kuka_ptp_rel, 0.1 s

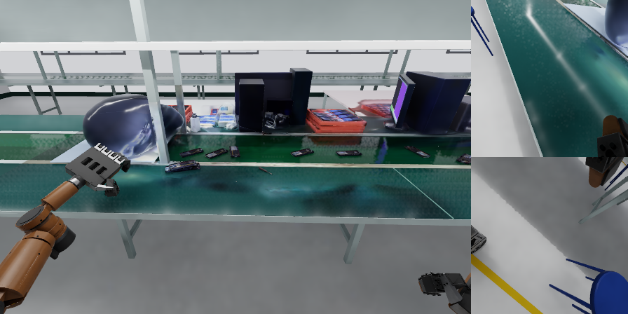R joints 81 -102 59 86 -109 -113 -69, 445 -555 29, 56 -1 -83, 2 100 0, 150, tips -94 -46 167, -184 -206 116, -161 -231 111, -38 -91 42, -19 -109 35. L joints -101 -68 -121 71 -127 -33 -42, 869 502 84, 43 21 -88, 86 20 46, 77, tips -95 69 154, -122 148 153, -97 167 151, -37 91 43, -18 109 35. Torso joints 375. Base. Camera 86 0 600, 89 0 -46, 0 -100 -1

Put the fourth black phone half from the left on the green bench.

L: PTP_REL {A1 -2.01, A2 -0.64, A3 2.47, A4 -0.71, A5 -0.35, A6 5.99, A7 -0.08}
L: GRIP(76.6)
